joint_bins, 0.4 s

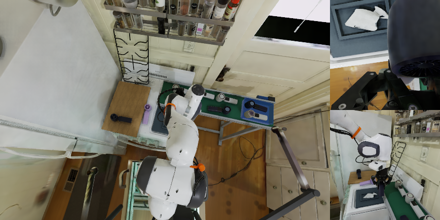R joints 2 -3 -18 -140 7 136 88, 466 -109 161, 2 10 -99, 94 -33 -1, 39. Camera 132 -7 1152, 31 3 -95, 6 -100 -1

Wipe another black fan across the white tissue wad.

109 164 122 170 199 84 51 0
